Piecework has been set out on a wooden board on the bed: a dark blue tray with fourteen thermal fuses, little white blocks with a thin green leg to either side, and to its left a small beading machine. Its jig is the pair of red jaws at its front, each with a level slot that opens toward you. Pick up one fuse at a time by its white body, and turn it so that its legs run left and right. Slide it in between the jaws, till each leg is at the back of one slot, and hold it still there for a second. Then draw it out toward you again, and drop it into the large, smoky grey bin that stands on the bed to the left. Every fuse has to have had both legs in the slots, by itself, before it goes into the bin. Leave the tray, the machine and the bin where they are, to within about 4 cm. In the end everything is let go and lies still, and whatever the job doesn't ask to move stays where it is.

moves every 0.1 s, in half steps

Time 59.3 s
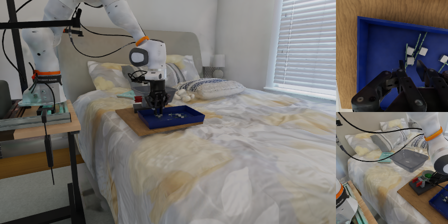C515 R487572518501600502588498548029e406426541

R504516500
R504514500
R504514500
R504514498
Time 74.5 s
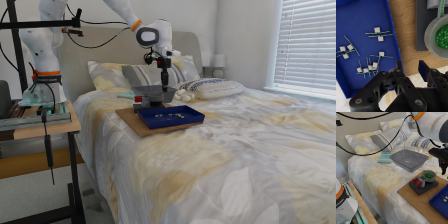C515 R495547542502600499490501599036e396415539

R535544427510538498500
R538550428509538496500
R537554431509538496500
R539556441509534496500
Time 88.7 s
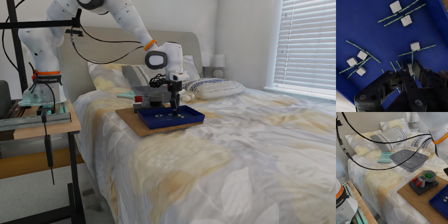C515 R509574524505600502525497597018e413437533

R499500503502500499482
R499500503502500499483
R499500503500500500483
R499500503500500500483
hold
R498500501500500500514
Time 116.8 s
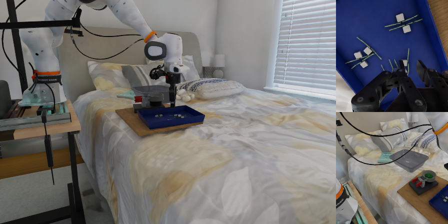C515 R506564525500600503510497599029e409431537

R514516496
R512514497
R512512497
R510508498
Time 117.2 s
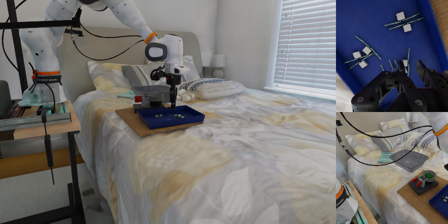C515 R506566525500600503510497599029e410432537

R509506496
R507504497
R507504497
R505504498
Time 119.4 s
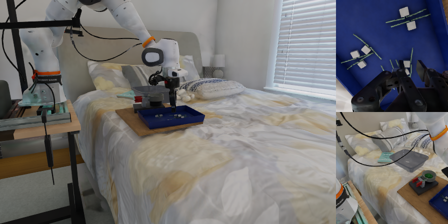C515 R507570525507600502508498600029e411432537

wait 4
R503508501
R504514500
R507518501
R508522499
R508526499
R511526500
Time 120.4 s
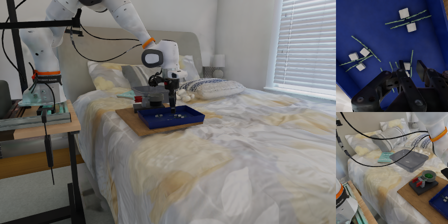C515 R506571525507600502509498600029e411433537

R511524500
R513522499
R514518498
R514512498
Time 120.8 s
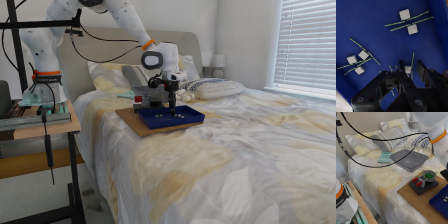C515 R506573525507600502509498600029e412434537

R515510500
R517508499
R517508499
R514508498
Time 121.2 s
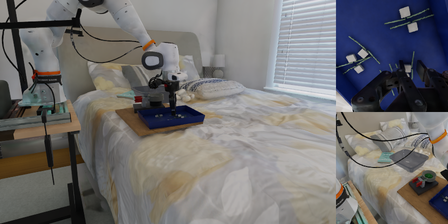C515 R507574525507600502509498600029e412435537

R508508499
R504506498
hold
hold
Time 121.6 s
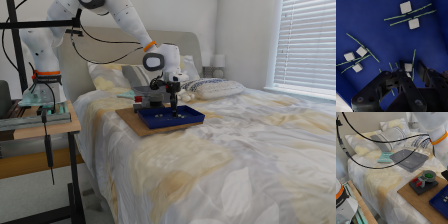C515 R508575525508600502508498600029e413437537

R497496499
R496496500
R496498500
R496498500
R496498500
R496498500
R496496500
R497496499
R497496499
R498496501
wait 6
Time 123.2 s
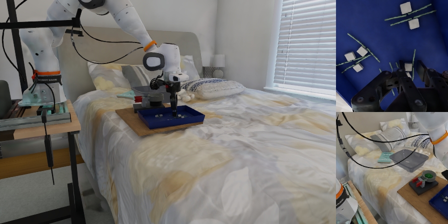C515 R508575525507600502508498600029e413436537

hold
R498500501500500500471
R497500499500500500471
R497500499500500500475
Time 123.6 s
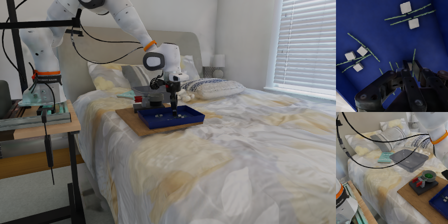C515 R508575525507600502508498600016e413436537

R497500499500500500484
R498500501500500500484
R497500499500500500484
hold
R487488501
R479476503
R481456502
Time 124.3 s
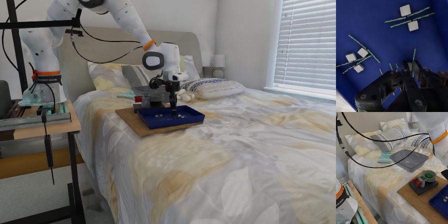C515 R507573525507600502509498600016e412435537

R486442502
R482426504501510502490
R473418503501522502490
R447432508503536503490
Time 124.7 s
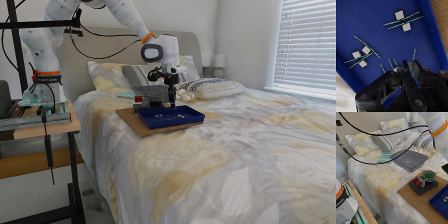C515 R505564526507600503513496599016e408428537

R424450512502544504490
R404472516502548504490
R397486520500550504490
R399490519499550503490
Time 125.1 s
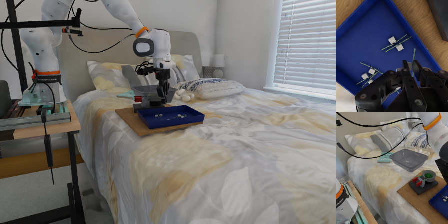C515 R493559528504600505535494594016e400420539

R400492516500552500490
R404490515499552498490
R405488514499552498490
R406486516499552498490
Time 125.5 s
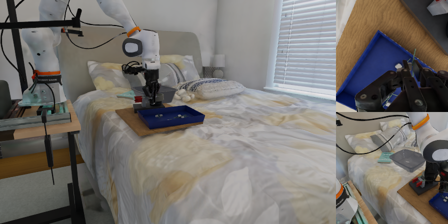C515 R477560531502600505556495582016e394413542

R409484517499552498490
R409484517499552498490
R411484516499552498490
R412482515499552498490
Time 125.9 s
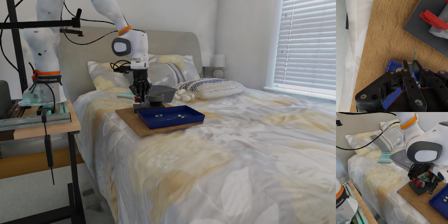C515 R463559533500600506575496566016e386408543

R413482517499550498490
R416482518499550498490
R418482521499552498490
R429486538499552498490
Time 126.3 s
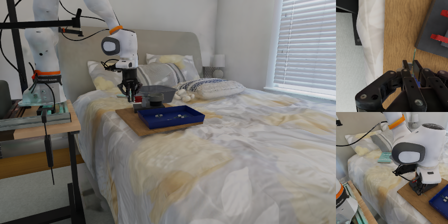C515 R448559536499600506589499547016e379404544

R439488556498552496490
R465492573498544496490
R484494577498536495490
R499496571498528495490
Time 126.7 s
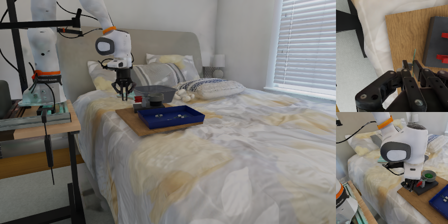C515 R439559546498600506596500528016e373402546

R509498559498522495490
R513496540499516494490
R528496529499512494490
R536498521499510494490
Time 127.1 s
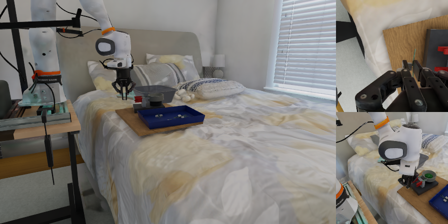C515 R438559552498600506597501522016e373401548

R543498518499508494490
R548498520498506495490
R548500520498504495490
R546504519498504495490
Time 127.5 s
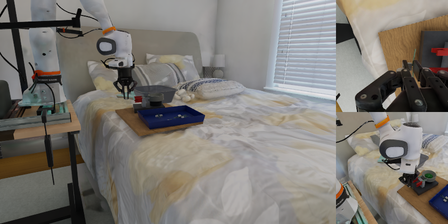C515 R441558554499600507598499521016e373402548

R540506515497504497490
R535508511497504497490
R533508509
R530506508
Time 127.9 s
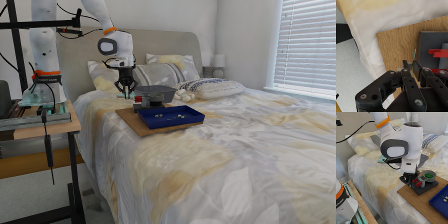C515 R441559555499600506598499522016e374402549

R533508509
R535508511
R533510509
R527510507
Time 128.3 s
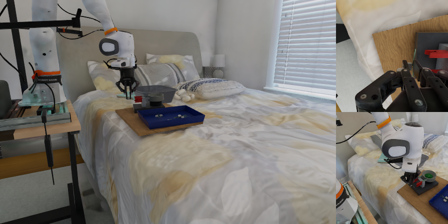C515 R443559556500600506598499521016e375403550

R522508505
R520506506
R520504504
R520504504
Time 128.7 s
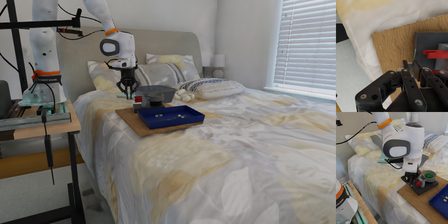C515 R444560556500600506598499521016e376403550

R518504505
R512504503
R507502501
hold
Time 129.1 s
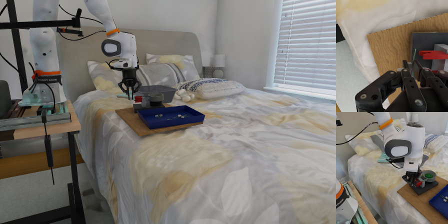C515 R446560556500600505598499520016e377404551

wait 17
R503498501500496500490
R510498502499494498490
R514500502499494498490
R517500503500494500490
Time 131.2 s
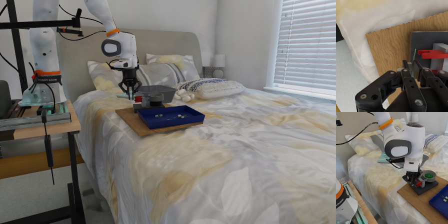C515 R447560556501600505598498520016e377404551

R515502504500494500490
R512502503
R511502504
R510504502
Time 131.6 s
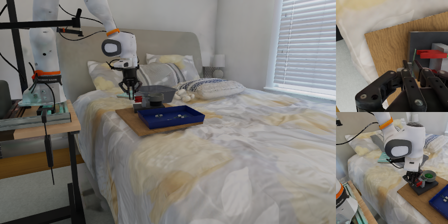C515 R447560556502600505598497521016e377404551

R510504502
R510504502
R511504504
R512506503
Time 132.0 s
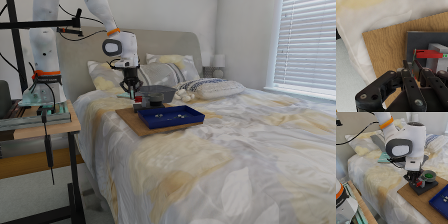C515 R449559557502600505597496522016e378404551

R515508504
R515508504
R518508505
R518506505
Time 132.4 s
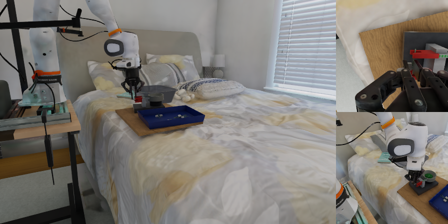C515 R451560557502600505597497522016e379405552

R518506505
R518504505
R515502504
R513502505
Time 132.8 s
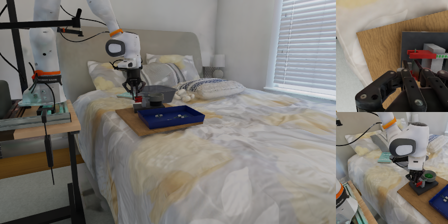C515 R452560557501600505597497523016e380405552

R508502503
R506502504
R503502503
hold
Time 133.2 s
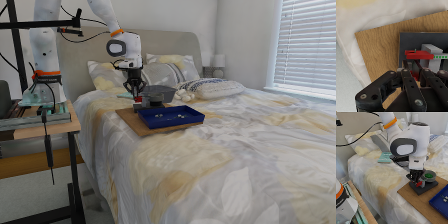C515 R453560558501600505597498523016e380406553

hold
hold
hold
hold
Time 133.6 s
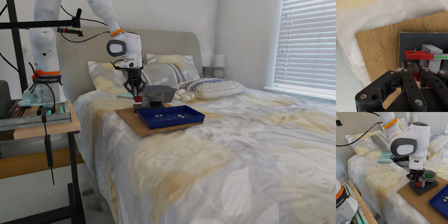C515 R453560558501600505597498523016e381406552

hold
hold
hold
hold
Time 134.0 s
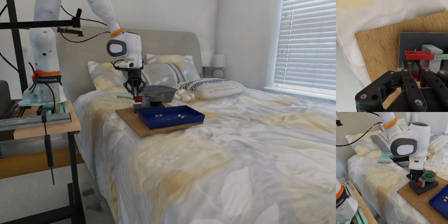C515 R453560558501600505597498523016e381406552

hold
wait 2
R489500496
R478500495
R458502490
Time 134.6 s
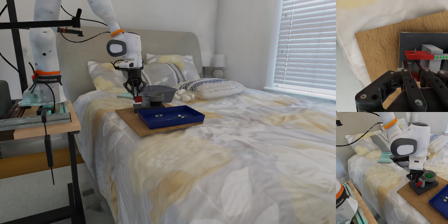C515 R453560558501600505597498523016e380406552

R439502486
R416494483
R393490480
R395464490
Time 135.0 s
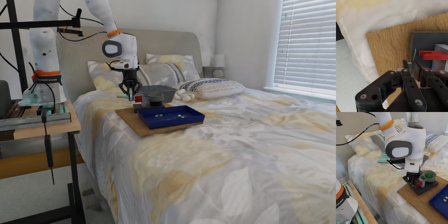C515 R445562556500600505598499522016e378404551

R415432501
R450412525500490496490
R468404547500482496490
R487426569501478497490
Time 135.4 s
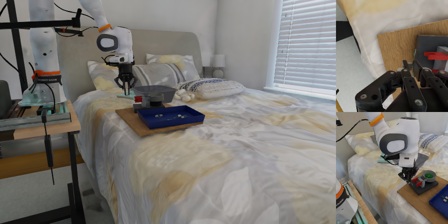C515 R441552559501600503597498526016e368399547

R501450581502474499490
R511474583500474500490
R520488585496472502490
R528496586496472502490
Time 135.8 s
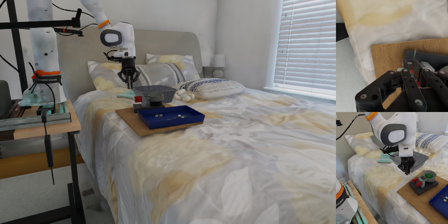C515 R444547571502600505593496536016e365399548

R533504584495472502490
R537508582495472502490
R539510583495470502490
R540510581495470504490
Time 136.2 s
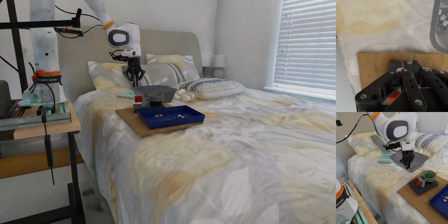C515 R450546584502600504588496547016e369401553

R541508582495470504490
R542508584495470504490
R539508583495470502490
R540510585495470502490
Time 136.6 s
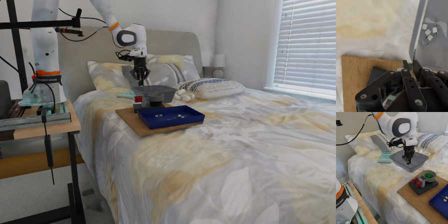C515 R457546597501600503582497557016e375404559

R540512585495470502490
R540512581495470502490
R543516577495470502490
R542520575494470501490
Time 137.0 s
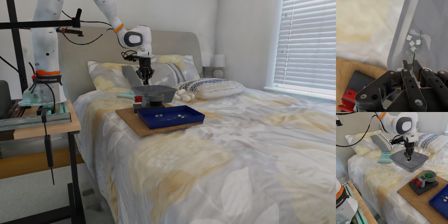C515 R463547609501600503575498566016e380409565

R541524572494472501514
R539524568494474501513
R532516532494476501513
R524506496494478501500
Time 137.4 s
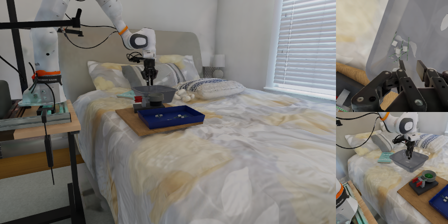C515 R469549619500600503568498573029e385414570

R522494455494476501500
R520484427494474501500
R521482405494470501500
R521480394496468500500
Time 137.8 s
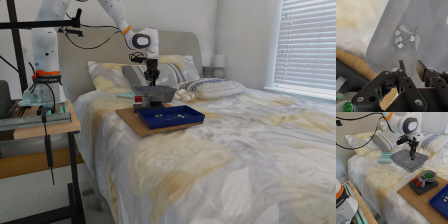C515 R474549612500600503561498580029e388414568

R515480392496466500500
R508482391496466500500
R503486394496466500500
R498488398496466500500
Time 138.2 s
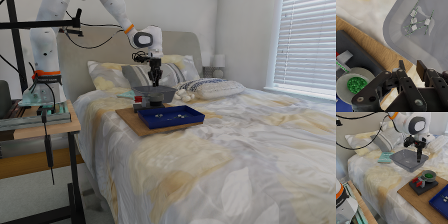C515 R480548597500600503549498587029e389414562

R500490397496466500500
R499490395496466500500
R500490397497466497500
R500490397497466497500
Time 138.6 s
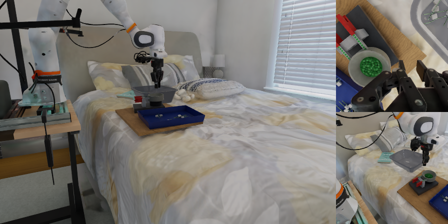C515 R483548583500600502537498593029e391413557

R503490398497466497500
R504492402497466497500
R504492402497466497500
R507492403497466497500
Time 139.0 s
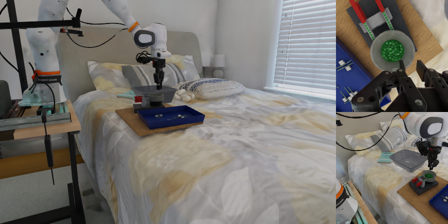C515 R486548568500600502524498597029e392413552

R509492406497466497500
R510492406497466497500
R515494406498466496500
R517494409499466498500
